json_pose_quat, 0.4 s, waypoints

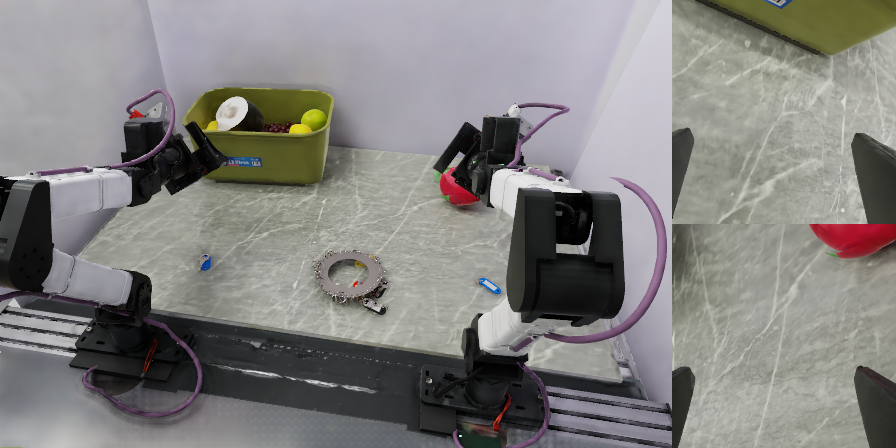R 367 -252 201, 92 11 -38, -10 -87 -48, 87. L 334 277 182, 95 -5 -29, 13 -83 54, 87. Camera -452 -143 705, 77 14 -62, 17 -98 0
{"right": {"position": [0.367, -0.252, 0.201], "rotation": [0.181, -0.812, 0.179, -0.525], "gripper": 0.087}, "left": {"position": [0.334, 0.277, 0.182], "rotation": [0.190, 0.774, 0.220, 0.562], "gripper": 0.087}}

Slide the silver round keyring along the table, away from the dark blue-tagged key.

{"right": {"position": [0.366, -0.252, 0.199], "rotation": [0.182, -0.815, 0.176, -0.522]}, "left": {"position": [0.339, 0.281, 0.194], "rotation": [0.203, 0.752, 0.231, 0.583]}}
